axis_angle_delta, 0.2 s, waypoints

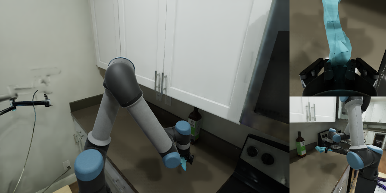R 495 -141 82, 23 7 -97, 29 -96 0, 0. Camera -178 -551 828, 61 68 -40, 74 -67 0

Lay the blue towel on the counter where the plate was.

position: 3.6 -7.4 -1.3; rotation: -0.01 0.10 -0.99 8.5; gripper: 0.0
